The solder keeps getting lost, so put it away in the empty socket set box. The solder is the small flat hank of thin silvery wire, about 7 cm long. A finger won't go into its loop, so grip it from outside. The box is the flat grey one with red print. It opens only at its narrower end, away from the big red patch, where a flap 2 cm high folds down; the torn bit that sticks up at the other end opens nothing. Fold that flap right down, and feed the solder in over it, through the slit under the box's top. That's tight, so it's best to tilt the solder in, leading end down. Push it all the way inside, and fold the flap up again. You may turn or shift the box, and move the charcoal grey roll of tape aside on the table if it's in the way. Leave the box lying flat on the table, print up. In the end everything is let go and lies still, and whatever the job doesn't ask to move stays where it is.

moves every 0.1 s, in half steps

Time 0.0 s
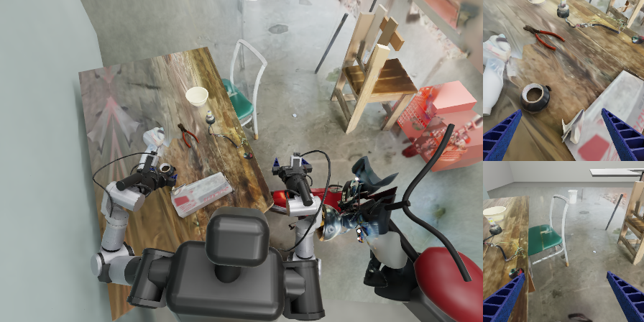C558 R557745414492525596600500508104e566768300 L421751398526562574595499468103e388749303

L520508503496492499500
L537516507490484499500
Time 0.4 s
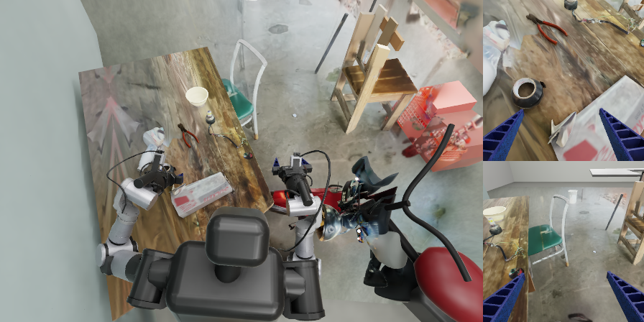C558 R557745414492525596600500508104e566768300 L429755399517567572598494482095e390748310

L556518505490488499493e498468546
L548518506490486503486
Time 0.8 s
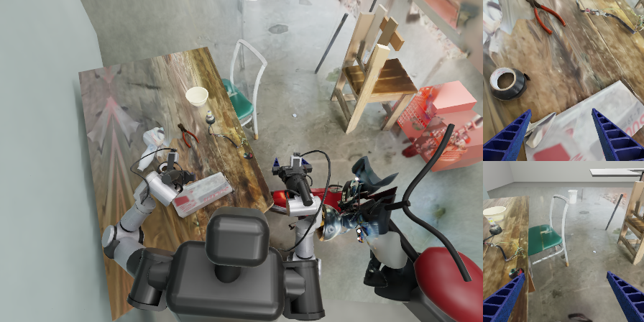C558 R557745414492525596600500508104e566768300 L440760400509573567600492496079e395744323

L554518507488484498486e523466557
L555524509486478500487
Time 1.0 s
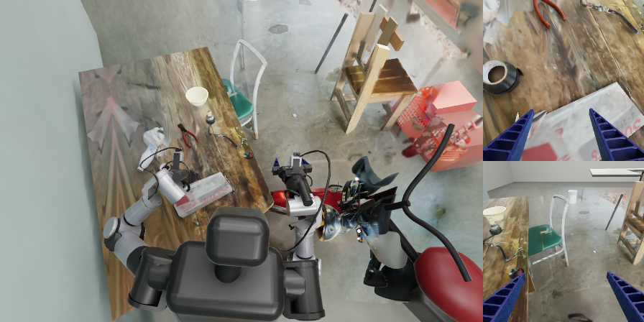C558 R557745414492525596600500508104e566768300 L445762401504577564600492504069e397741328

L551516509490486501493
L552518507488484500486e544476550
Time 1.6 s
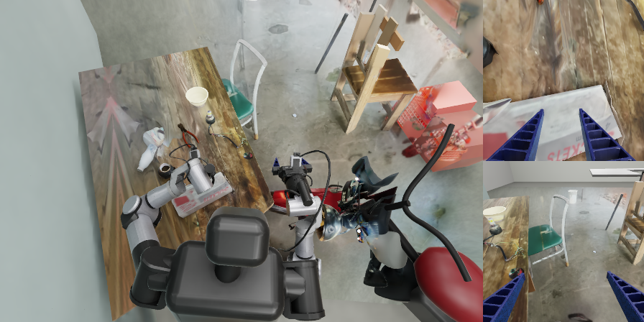C558 R557745414492525596600500508104e566768300 L461769403492585552596492526043e413732344

L549518508490484499493
L547518508490484501486
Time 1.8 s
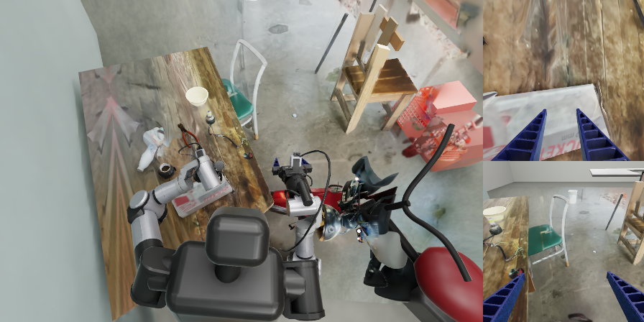C558 R557745414492525596600500508104e566768300 L466771404490587548594493533037e419730347

L557524509486476498487e573468532
L549518508488482498493
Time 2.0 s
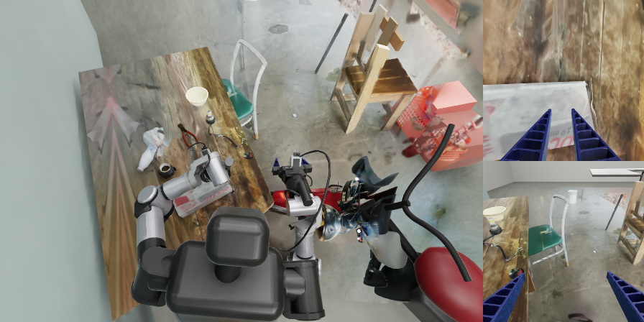C558 R557745414492525596600500508104e566768300 L472773405487589543591494540027e426727350

L543518508488484500486
L550520506488480498486
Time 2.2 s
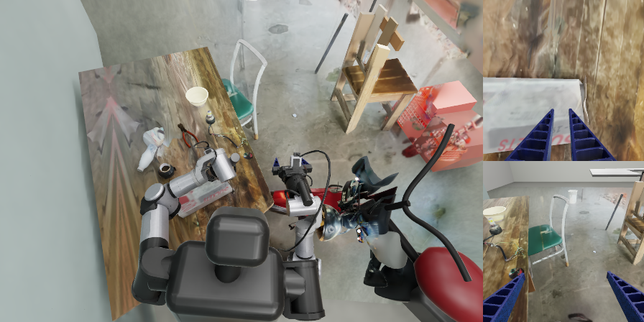C558 R557745414492525596600500508104e566768300 L477775405484591538588496546018e433725351

L550518506490482499493e563466514
L523510507494490499500e527462512
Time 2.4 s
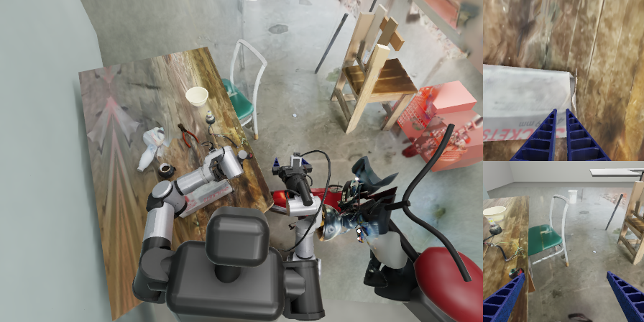C558 R557745414492525596600500508104e566768300 L482777406484593534586496551014e438723352

L515504508496492501487
L520508505494490501487
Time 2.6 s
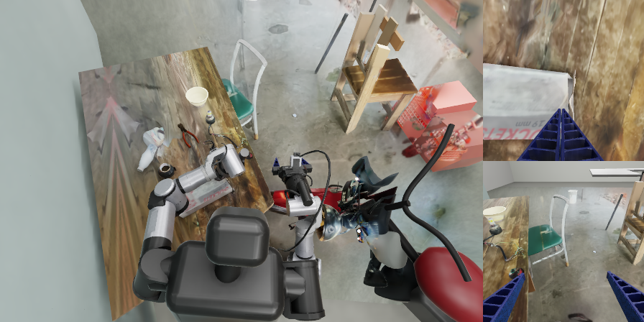C558 R557745414492525596600500508104e566768300 L483778406482593532584498554002e441721353

L528510504494492499500
L520508503496492499500e526472503
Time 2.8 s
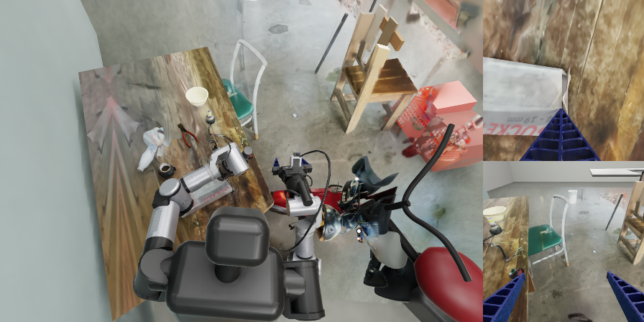C558 R557745414492525596600500508104e566768300 L486779406482594529582499557000e445719353

L514506502496494499500e518470504
L505500509500496502500
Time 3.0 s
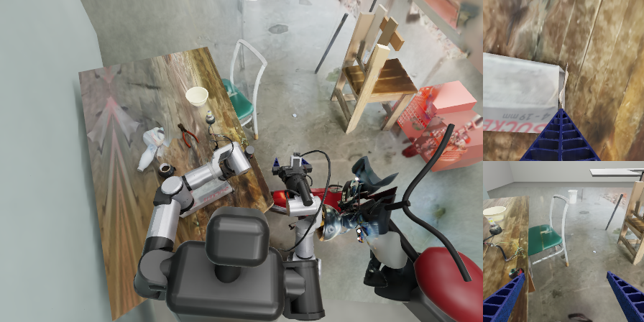C558 R557745414492525596600500508104e566768300 L487779407481594528581499559000e447717353

L510502503498496500500
L514504500498496500500
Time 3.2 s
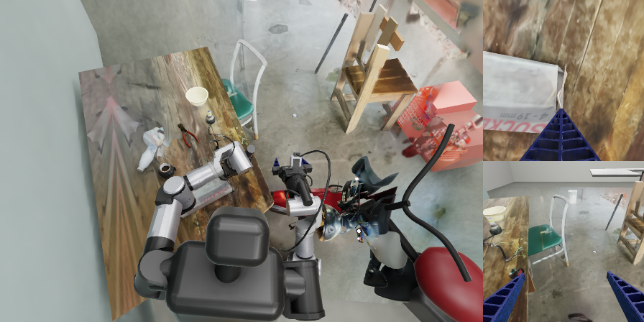C558 R557745414492525596600500508104e566768300 L488780407480594527580500560000e449716353

L512504502
L512504502498496500500e516478500
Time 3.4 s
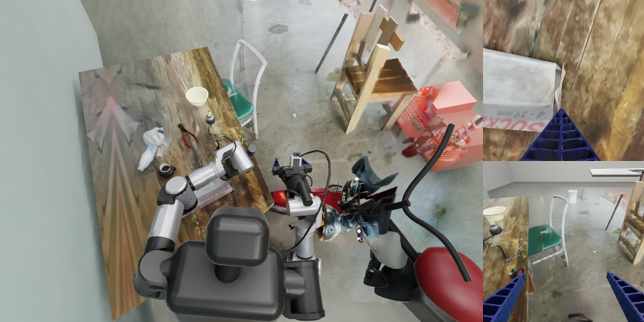C558 R557745414492525596600500508104e566768300 L489780407481595525579500561000e450715353

L508502503e510474501
L497496508
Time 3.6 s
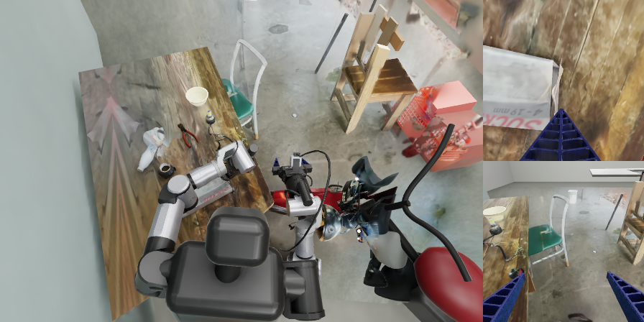C558 R557745414492525596600500508104e566768300 L490781407480595525579500561000e452713353

L496498503
hold
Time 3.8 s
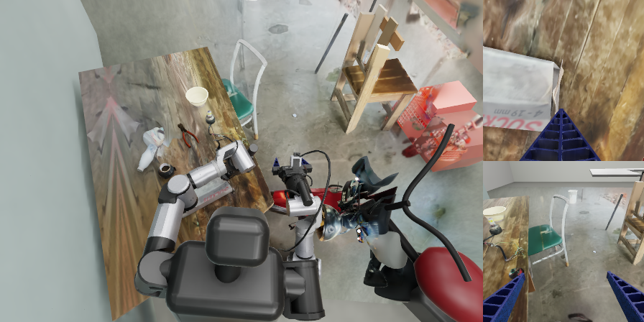C558 R557745414492525596600500508104e566768300 L490780407480595525579500562000e452713353

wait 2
L510522513
L520544529
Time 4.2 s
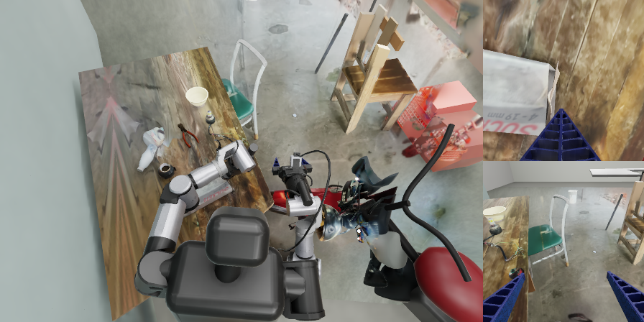C558 R557745414492525596600500508104e566768300 L491783409480595525579500561000e454714352

L512550514
L498540498
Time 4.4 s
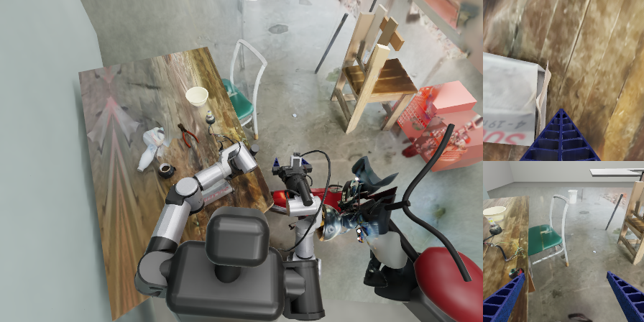C558 R557745414492525596600500508104e566768300 L492788410480595525579500562000e458715351

L496524487
L496508483
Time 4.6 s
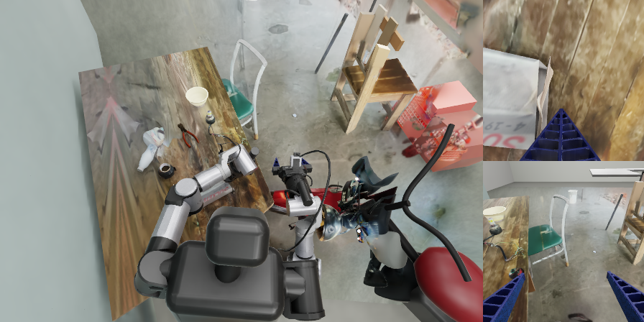C558 R557745414492525596600500508104e566768300 L492790409480595525579500562000e456717351

L494500483
L494502481
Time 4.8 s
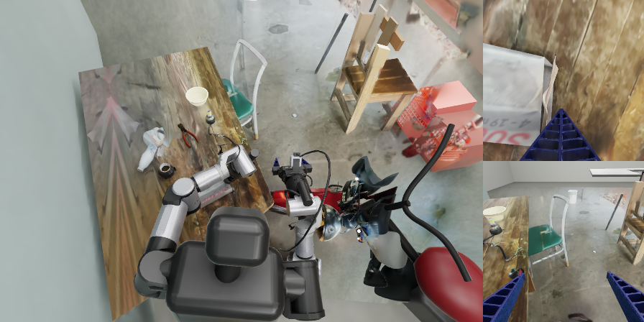C558 R557745414492525596600500508104e566768300 L492790407480595525579500562000e454717352

L494504467500490500500
L490502454500478500500e475492507
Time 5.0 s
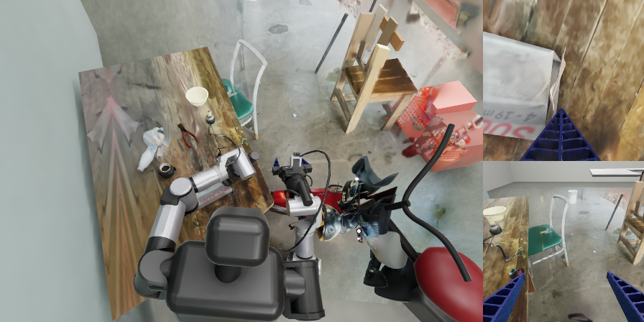C558 R557745414492525596600500508104e566768300 L491790403479595524574499567000e452717352

L491502448498476500500e477490505
L486500452500478502500
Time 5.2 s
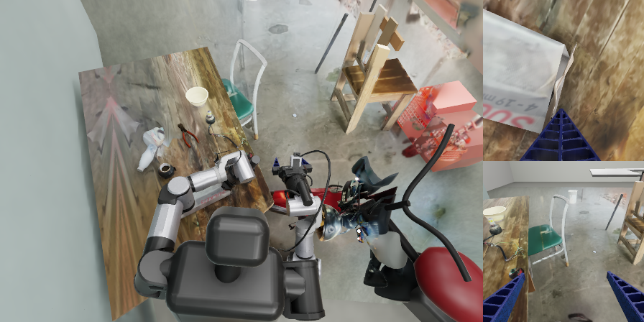C558 R557745414492525596600500508104e566768300 L490790398477595522568499574000e449717353

L486502450500476502500
L485504448498476502500
